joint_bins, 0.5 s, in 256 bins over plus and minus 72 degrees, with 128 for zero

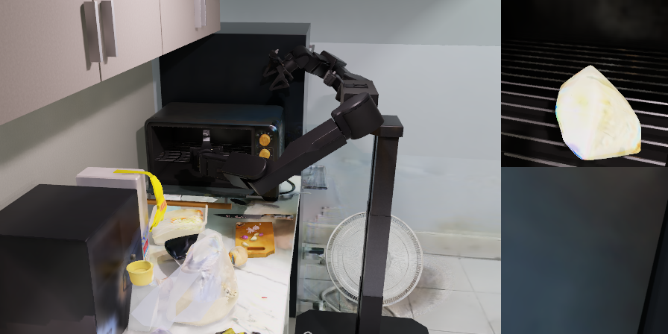R joints -106 77 75 -140 -76 -31 81, 341 -288 463, 77 2 -63, 35 -85 40, 99. L joints 57 -9 -58 49 45 -44 -1, 573 -103 200, 24 -96 -13, -97 -24 -1, 82. Camera 134 1776 839, 13 -93 -34, -99 -14 0

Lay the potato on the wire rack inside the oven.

128 128 128 128 128 128 128 253 123 112 131 145 134 127 121 214
